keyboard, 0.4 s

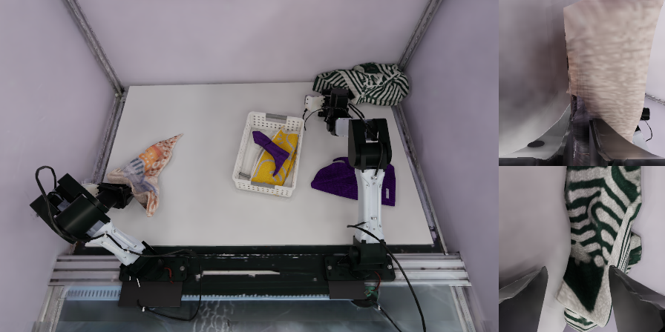R 337 920 839, 8 41 91, 3 -91 40, 54. L -422 924 454, 25 52 82, 13 -86 50, 8. Camera 953, -2 87 50, 100 3 0

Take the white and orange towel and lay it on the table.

R> d1 f12 L> x8
